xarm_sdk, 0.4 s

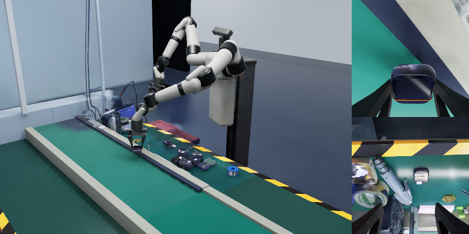R 305 -312 182, 29 10 -95, -35 94 -1, 56. L 554 227 113, 7 21 -98, -96 29 -1, 44. Camera 900 1768 842, -31 -89 -34, -94 33 0
right.set_servo_cartesian([305.4, -311.7, 182.5, -179.7, 17.9, -159.5])
right.set_gripper_position(527)
left.set_servo_cartesian([554.5, 227.0, 113.3, -179.5, 12.5, -106.6])
left.set_gripper_position(414)

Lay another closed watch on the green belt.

right.set_servo_cartesian([305.4, -311.9, 182.2, -179.7, 17.9, -159.5])
right.set_gripper_position(538)
left.set_servo_cartesian([594.2, 205.3, 104.7, -179.6, 11.6, -112.6])
left.set_gripper_position(0)
